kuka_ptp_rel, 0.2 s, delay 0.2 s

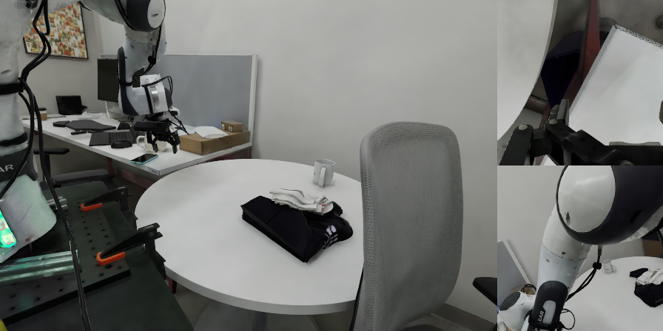R joints 30 60 21 -87 -44 150 36, 487 546 63, 17 10 -98, -65 76 -4, 84. Camera 85 -523 399, 61 72 -33, 78 -63 6

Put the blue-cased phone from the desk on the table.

PTP_REL {A1 0.47, A2 3.19, A3 3.74, A4 3.19, A5 -6.15, A6 -1.39, A7 4.99}
GRIP(83.8)
